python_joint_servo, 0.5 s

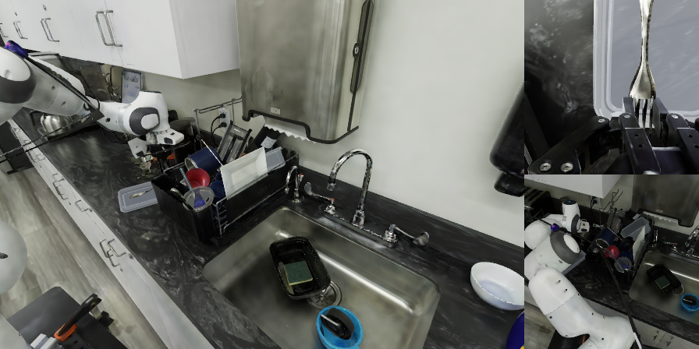R joints -123 -53 141 -84 39 120 35, 611 333 57, -8 0 -100, 46 89 -4, 22. Camera 71 -457 597, 73 46 -51, 52 -85 -2
arm.servo_j([-2.139, -0.929, 2.466, -1.473, 0.673, 2.096, 0.613])
arm.gripper.move(0.022)

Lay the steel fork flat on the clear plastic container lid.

arm.servo_j([-2.112, -0.932, 2.467, -1.510, 0.688, 2.128, 0.613])
arm.gripper.move(0.000)
